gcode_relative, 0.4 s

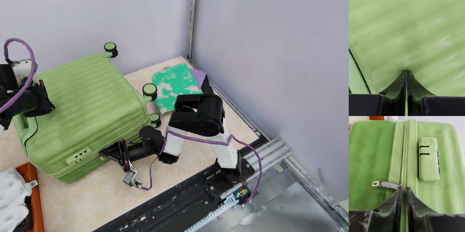R 271 80 127, 17 98 -5, -2 6 100, 8. L 443 168 267, 73 -27 -63, -31 -95 4, 0. Camera -114 3 753, 52 -29 -80, -49 -87 0

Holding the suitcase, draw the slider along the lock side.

T1 G91 G1 X-0.1 Y0.0 Z-0.3 A0.2 B-0.1 C0.0 S7.3
T2 G91 G1 X0.6 Y0.8 Z0.6
